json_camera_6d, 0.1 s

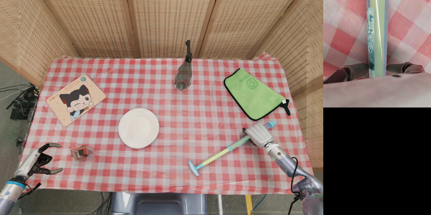R 440 150 871, -3 36 93, -47 -83 30, 25, tips -5 95 112, -20 118 142, -26 79 95, -37 81 73, -56 79 71. L -421 208 714, 87 -8 48, -31 -85 42, 87, tips 18 72 134, 29 148 140, 29 79 81, 42 79 67, 57 78 57. Camera 874, 3 -35 -94
{"right": {"position": [0.440, 0.150, 0.871], "rotation": [-0.884, 0.428, -0.187, -0.466, -0.831, 0.304], "gripper": 0.025, "thumb": [-0.005, 0.095, 0.112], "index": [-0.020, 0.118, 0.142], "middle": [-0.026, 0.079, 0.095], "ring": [-0.037, 0.081, 0.073], "little": [-0.056, 0.079, 0.071]}, "left": {"position": [-0.421, 0.208, 0.714], "rotation": [-0.378, 0.515, 0.769, -0.307, -0.854, 0.420], "gripper": 0.087, "thumb": [0.018, 0.072, 0.134], "index": [0.029, 0.148, 0.140], "middle": [0.029, 0.079, 0.081], "ring": [0.042, 0.079, 0.067], "little": [0.057, 0.078, 0.057]}}

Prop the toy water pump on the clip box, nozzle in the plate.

{"right": {"position": [0.439, 0.150, 0.870], "rotation": [-0.884, 0.429, -0.187, -0.467, -0.831, 0.301], "gripper": 0.000, "thumb": [-0.005, 0.095, 0.112], "index": [-0.020, 0.118, 0.141], "middle": [-0.026, 0.079, 0.095], "ring": [-0.037, 0.081, 0.073], "little": [-0.056, 0.079, 0.071]}, "left": {"position": [-0.421, 0.208, 0.714], "rotation": [-0.378, 0.514, 0.770, -0.305, -0.854, 0.421], "gripper": 0.093, "thumb": [0.018, 0.072, 0.134], "index": [0.029, 0.147, 0.140], "middle": [0.029, 0.079, 0.081], "ring": [0.042, 0.079, 0.067], "little": [0.057, 0.078, 0.057]}}
